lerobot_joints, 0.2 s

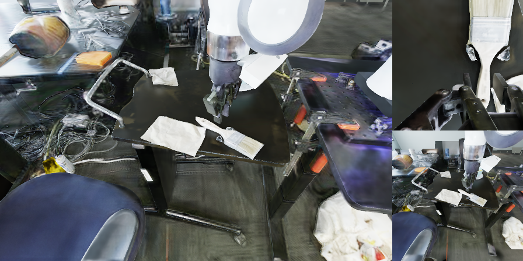R joints 24 30 -9 -144 34 171 12, 425 60 54, -2 1 -100, 52 85 0, 33. Camera 439 463 386, 10 -71 -70, -99 -13 -1
{"j1.pos": 23.9, "j2.pos": 29.6, "j3.pos": -9.4, "j4.pos": -143.6, "j5.pos": 34.3, "j6.pos": 171.4, "j7.pos": 11.7, "grip.pos": 38}

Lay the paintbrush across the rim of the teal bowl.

{"j1.pos": 24.7, "j2.pos": 31.6, "j3.pos": -8.8, "j4.pos": -142.0, "j5.pos": 35.2, "j6.pos": 172.2, "j7.pos": 13.3, "grip.pos": 38}
